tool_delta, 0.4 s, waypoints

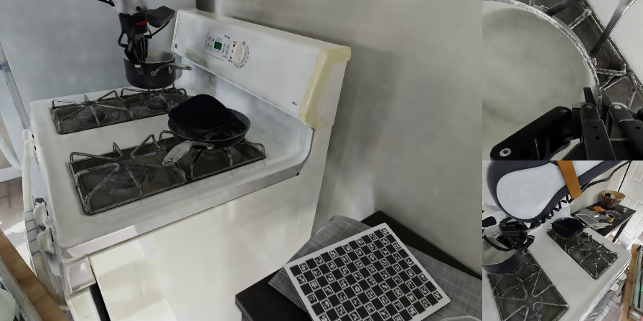R -302 279 960, -1 100 8, -9 8 -99, 8. Camera 447, 2 53 85, 100 -3 0

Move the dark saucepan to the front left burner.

R449567493499498455492
